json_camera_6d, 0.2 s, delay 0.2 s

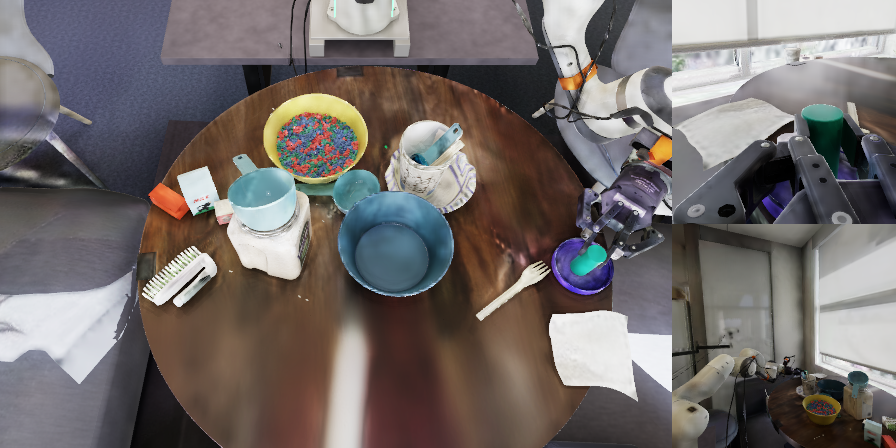R 394 46 812, -64 70 -31, -76 -58 28, 29. Camera 798, 0 -45 -89
{"arm": {"position": [0.394, 0.046, 0.812], "rotation": [-0.015, -0.411, -0.911, -0.765, -0.582, 0.275], "gripper": 0.029}}

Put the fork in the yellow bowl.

{"arm": {"position": [0.394, 0.048, 0.817], "rotation": [-0.017, -0.422, -0.906, -0.764, -0.579, 0.284], "gripper": 0.058}}
